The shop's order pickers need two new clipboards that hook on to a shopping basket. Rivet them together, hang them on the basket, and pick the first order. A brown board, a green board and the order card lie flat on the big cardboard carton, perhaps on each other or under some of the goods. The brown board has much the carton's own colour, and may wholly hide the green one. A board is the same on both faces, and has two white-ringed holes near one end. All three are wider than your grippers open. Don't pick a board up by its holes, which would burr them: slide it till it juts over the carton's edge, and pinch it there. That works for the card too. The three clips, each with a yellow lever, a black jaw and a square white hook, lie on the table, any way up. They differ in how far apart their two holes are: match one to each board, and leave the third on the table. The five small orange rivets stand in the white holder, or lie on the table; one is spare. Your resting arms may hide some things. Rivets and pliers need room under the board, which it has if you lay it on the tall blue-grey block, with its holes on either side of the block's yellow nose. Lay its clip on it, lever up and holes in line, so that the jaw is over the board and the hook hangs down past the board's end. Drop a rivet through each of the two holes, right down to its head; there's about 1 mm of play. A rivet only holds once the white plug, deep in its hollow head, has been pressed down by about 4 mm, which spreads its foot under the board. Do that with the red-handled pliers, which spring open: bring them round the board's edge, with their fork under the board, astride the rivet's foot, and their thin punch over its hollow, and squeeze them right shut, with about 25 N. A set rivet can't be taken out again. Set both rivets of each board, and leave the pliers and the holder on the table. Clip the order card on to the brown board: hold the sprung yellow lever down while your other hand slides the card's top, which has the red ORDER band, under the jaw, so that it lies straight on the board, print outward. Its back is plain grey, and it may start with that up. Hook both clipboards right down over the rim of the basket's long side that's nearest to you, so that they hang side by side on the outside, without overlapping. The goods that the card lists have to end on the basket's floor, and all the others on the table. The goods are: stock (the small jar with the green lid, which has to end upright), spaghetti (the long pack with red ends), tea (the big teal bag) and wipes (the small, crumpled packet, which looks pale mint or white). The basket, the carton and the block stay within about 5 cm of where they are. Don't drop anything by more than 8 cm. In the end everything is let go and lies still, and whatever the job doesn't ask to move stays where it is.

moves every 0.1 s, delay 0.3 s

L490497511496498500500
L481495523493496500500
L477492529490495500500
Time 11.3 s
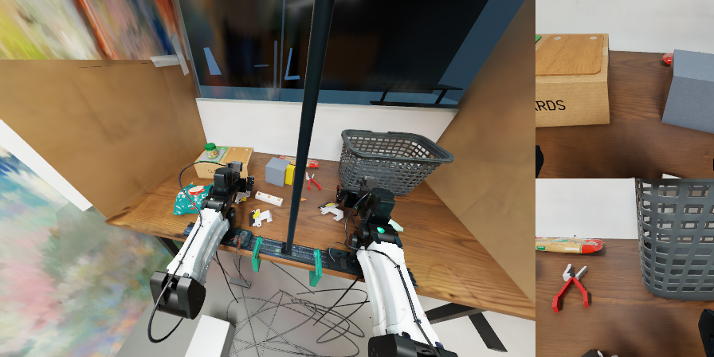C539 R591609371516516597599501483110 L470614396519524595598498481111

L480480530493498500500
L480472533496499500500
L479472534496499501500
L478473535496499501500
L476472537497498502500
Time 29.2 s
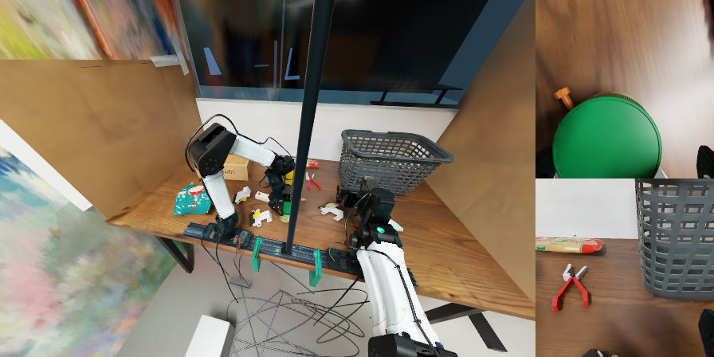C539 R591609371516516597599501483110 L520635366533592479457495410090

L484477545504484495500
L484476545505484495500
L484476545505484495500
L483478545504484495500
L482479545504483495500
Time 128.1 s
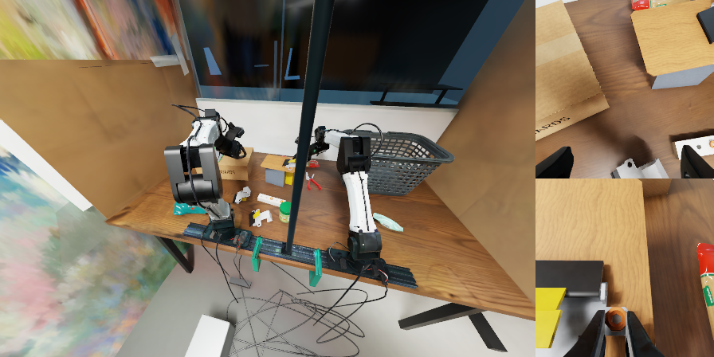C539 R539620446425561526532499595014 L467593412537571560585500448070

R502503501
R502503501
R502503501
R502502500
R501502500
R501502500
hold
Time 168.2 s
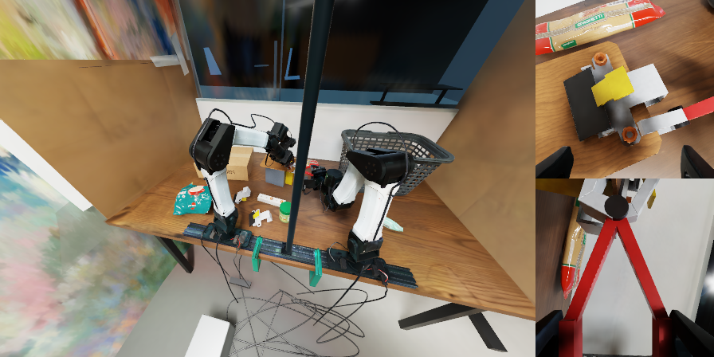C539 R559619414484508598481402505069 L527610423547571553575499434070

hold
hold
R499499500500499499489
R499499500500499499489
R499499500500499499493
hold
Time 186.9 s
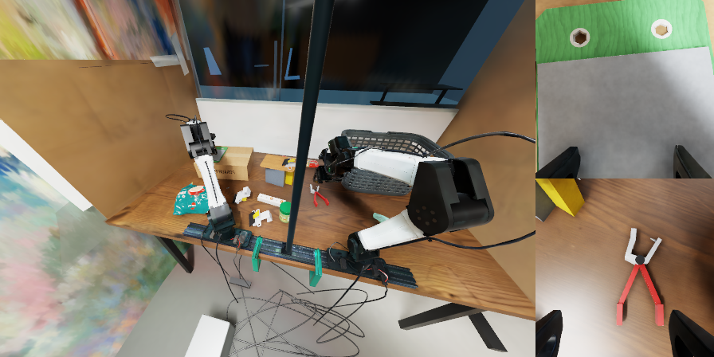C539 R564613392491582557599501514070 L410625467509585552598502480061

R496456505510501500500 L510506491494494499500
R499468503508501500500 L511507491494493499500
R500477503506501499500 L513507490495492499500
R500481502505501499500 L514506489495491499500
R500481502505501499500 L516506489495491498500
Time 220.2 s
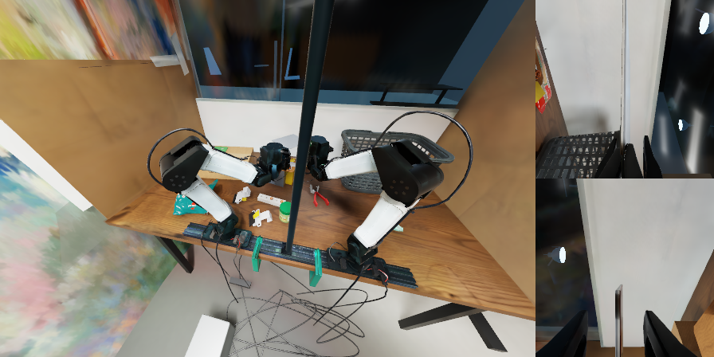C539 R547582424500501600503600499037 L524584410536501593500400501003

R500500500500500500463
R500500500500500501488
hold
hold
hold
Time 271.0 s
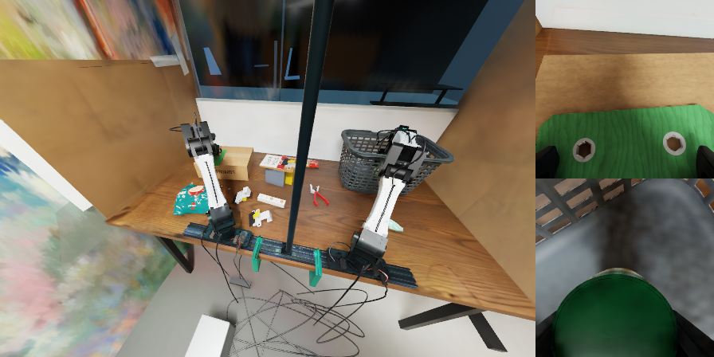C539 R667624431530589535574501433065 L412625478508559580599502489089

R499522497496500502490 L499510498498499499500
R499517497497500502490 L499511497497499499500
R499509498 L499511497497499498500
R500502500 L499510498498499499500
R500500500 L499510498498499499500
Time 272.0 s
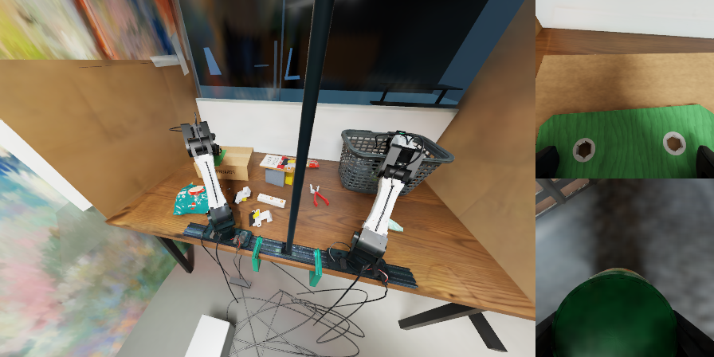C539 R666632430527591531574500433065 L412625477508559580599502489089

R497485496499500500516 L500483537494495502500
R495471493 L501483547496496504500
R494455496502500498505 L508483550496497504500
R494445501506500496500 L510483550497497505500
R494454500506500497500 L508482540501498505500
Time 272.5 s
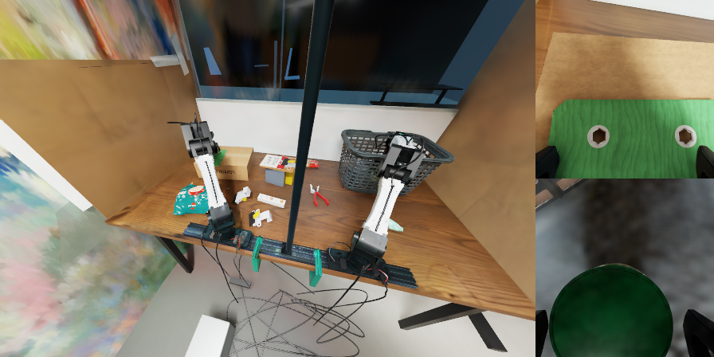C539 R665632429526592529574500433090 L409624477505573568600496496089

R491443503509501495500 L506483530506499504500
R487434504511501494500 L506483520507500503500
R485436503511501495500 L507482516507501502500
R481439502511501495500 L508483516507502502500
R477445503510501496500 L509483516507502502500
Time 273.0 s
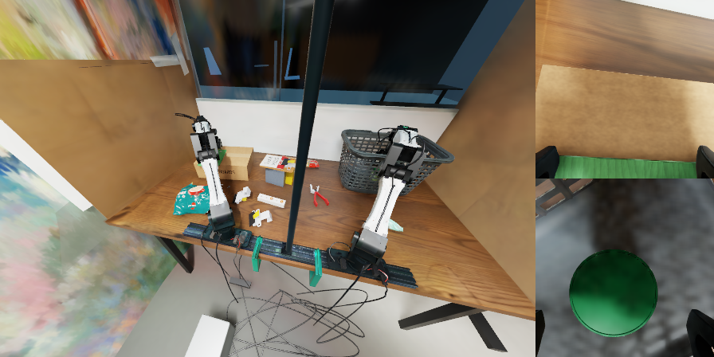C539 R664622428527591530574500433094 L410625487501580560600498501089

R477453503508500497500 L509485514506502502500
R479451499509503498500 L508490510504502501500
R481448493510505498500 L504495506
R482450490509506498500 L500499503
R486450483510509499500
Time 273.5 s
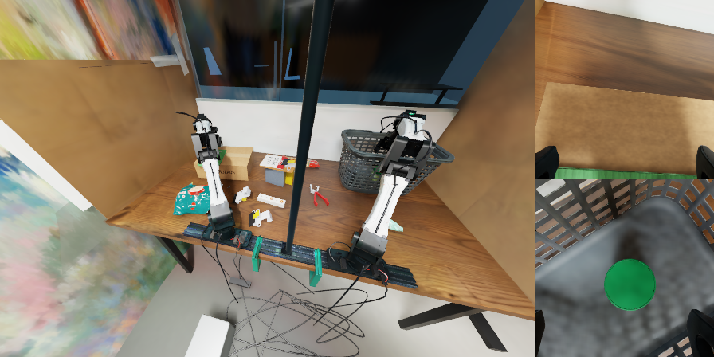C539 R661604428533586540573504432094 L411621490500577563600500500089

R490453477510513501500
R494461476509514502500
R496462472510516502500 L499498499
R499464464510519503500
R501467466509517502500
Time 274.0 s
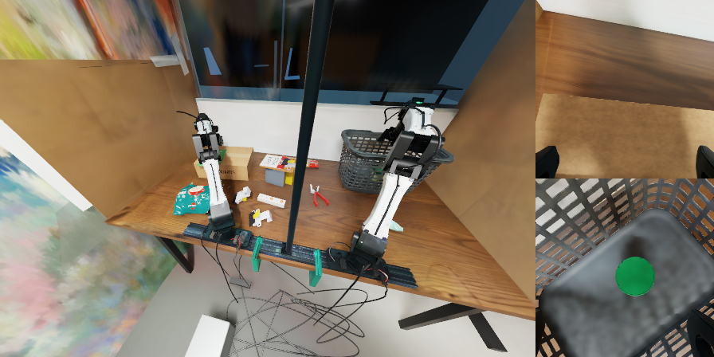C539 R657589424536581546566512426094 L412621491500576564600500500089

R502466464510519502500
R500468462510520503500
R500474467508517503500
R500479464508519504500
R498487460507521506500
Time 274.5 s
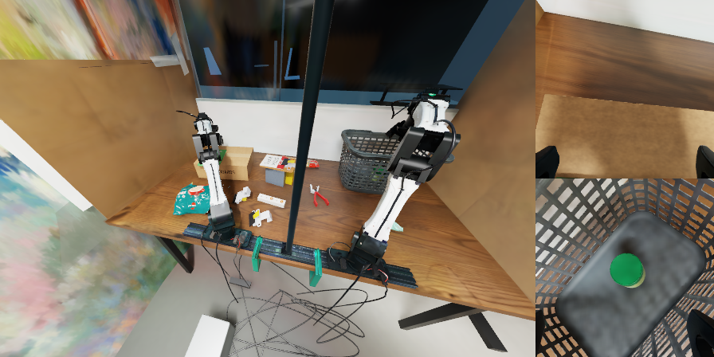C539 R656579413541578547550523417094 L412620491500576564600500500089

R498495456507524509500
R498496456507526509500
R497501457507526510500
R495505459506526511500
R495509459506526511500
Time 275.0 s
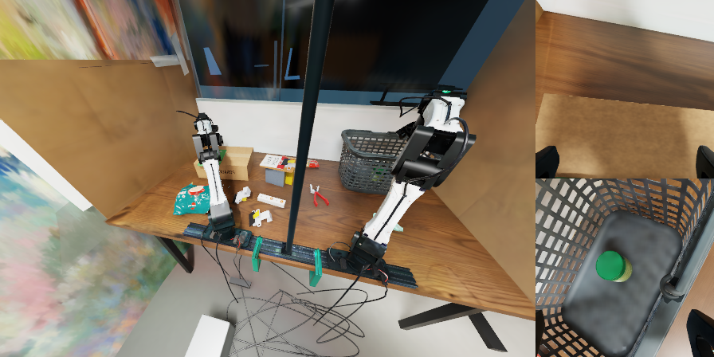C539 R657576399545578542526534410094 L412620491500577564600500500089

R494511460506526511500
R494514460505526511500
R493515461505526510500
R493523466502523510500
R493528471500521510500
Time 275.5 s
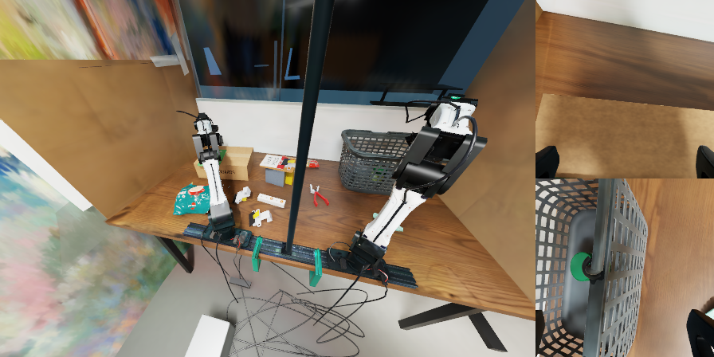C539 R656582384544583533492541409094 L412620491500577564600500499089

R495526478499516508500
R496528480498514507500
R496529481496513507500
R495527483496511507500
R494530484495510507500
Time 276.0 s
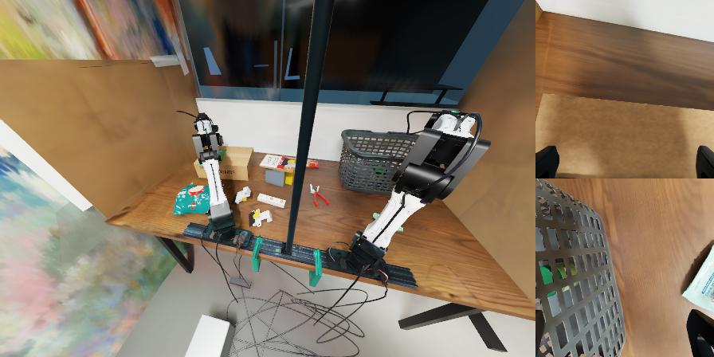C539 R654595374537590523463537414094 L412620491500577564600500499089

R493536483494510507500
R492536484493509507500
R491537483492510508500
R491538483492510508500
R492535483492509507500
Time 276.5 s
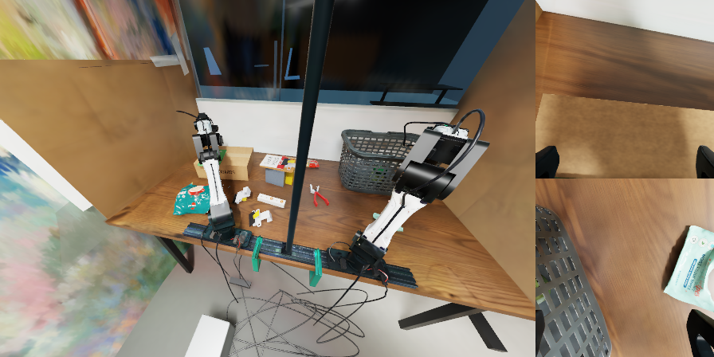C539 R651608368529595514450528418094 L412620491500577564600500499089

R490534482492509507500
R489531482492509506500
R489529482492508505500
R493519486493506503500
R495515487494505502500
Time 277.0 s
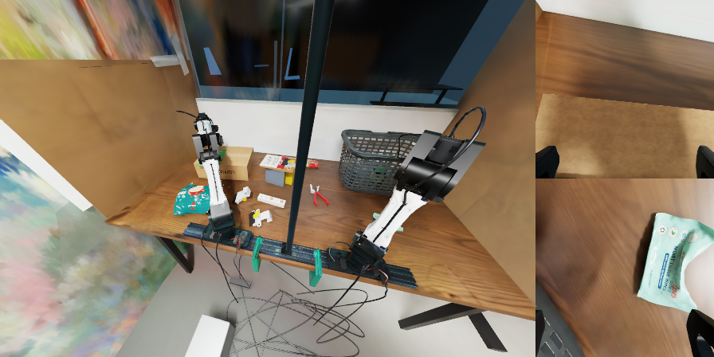C539 R646623363518598504440515421094 L412620491500577564600500499089

R495514488494505502500
R494516488494505502500
R495514489494504502500
R496512490495504501500
R496510490495503501500
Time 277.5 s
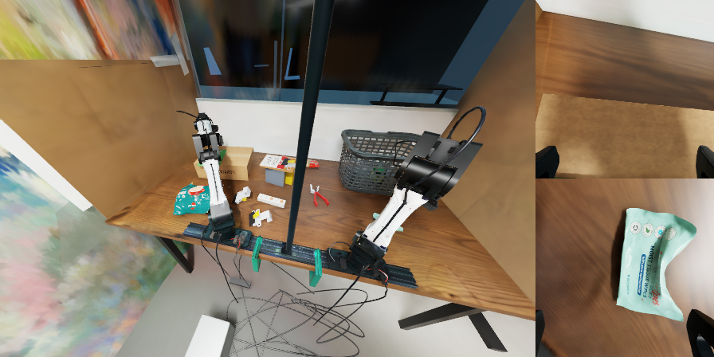C539 R643630360513599498435507424094 L412620491500577564600500499089

R496510490495503501500
R496510490495503501500
R496509491495503501500
R497507492496502501500
R499504493496502500500
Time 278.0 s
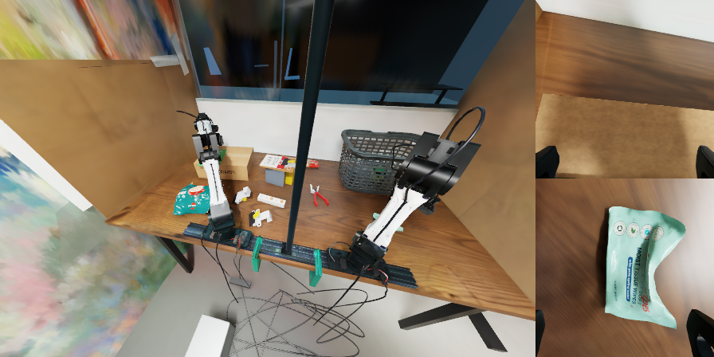C539 R641634358510599495432503426094 L412620491500577564600500499089

R499503494497501500500
R499503494497501500500
R499503494497501500500
R500502494497501499500
R500501496
R500500497
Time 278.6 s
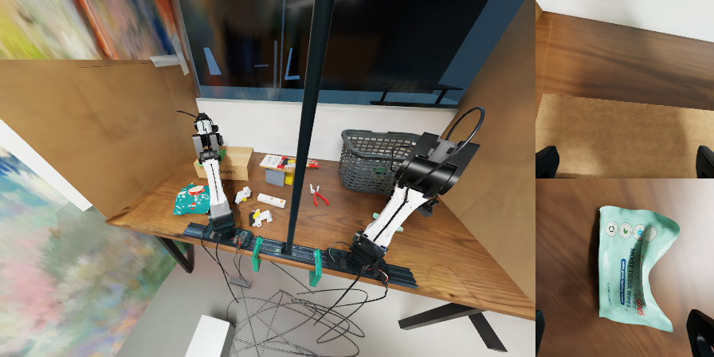C539 R641636357509599493431501427094 L412620491500577564600500499089

hold
hold
hold
hold
R495507498499500501500
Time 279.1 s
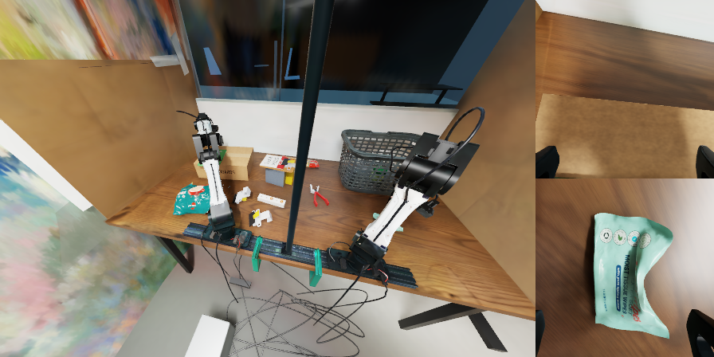C539 R641636356509599491431500428094 L412620491500577564600500499089

R491514496499500502500
R490519495498500503500
R491520496498501503500
R495523498
R497525499
R498518500
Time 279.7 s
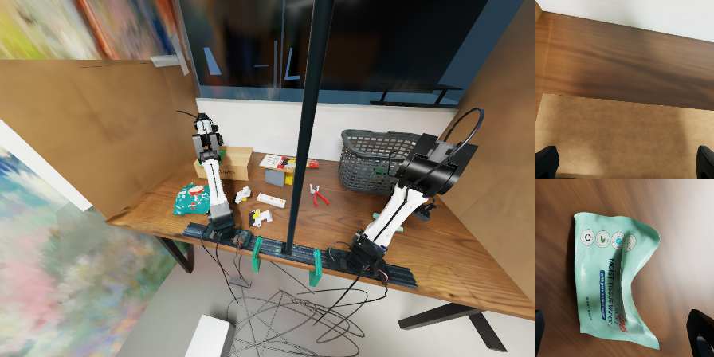C539 R638641353507599489430497429094 L412620491500577564600500499089

R499516500
R501514501
R500515500
R500513500
R503510502501500500500
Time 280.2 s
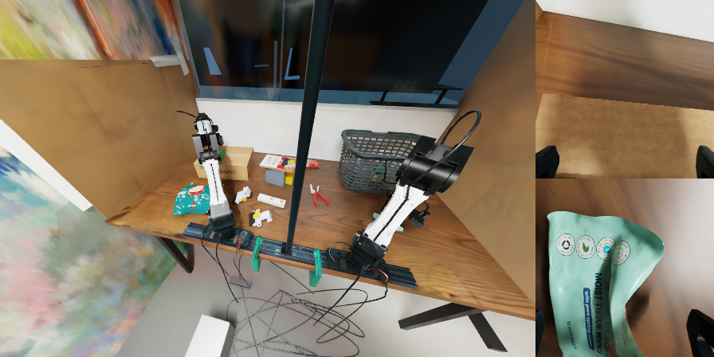C539 R638649352506599488430496429094 L412620491500577564600500499089

R505508504502500499500
R505507504502500498500
R505507504502499498500
R505506503
R503504502
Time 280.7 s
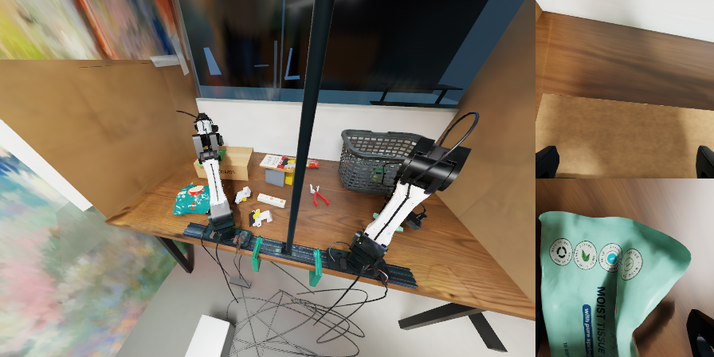C539 R639653353507599489429497429094 L412620491500577564600500499089

R502502501
R503501501
R503501501
R503501501
R502500501
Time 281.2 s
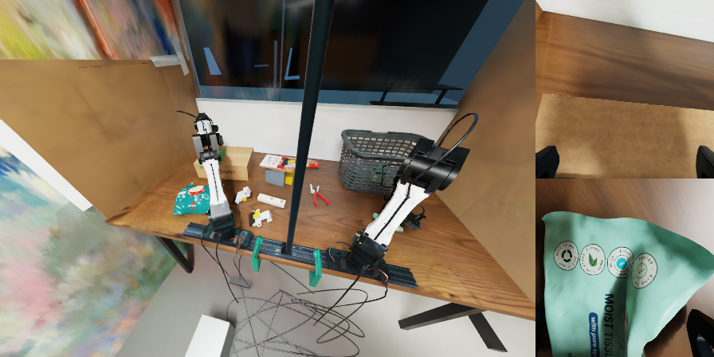C539 R639655354508599490429498429094 L412620491500577564600500499089

hold
R501500501
R501499502
R501499501501500500460
R501499502501500499460
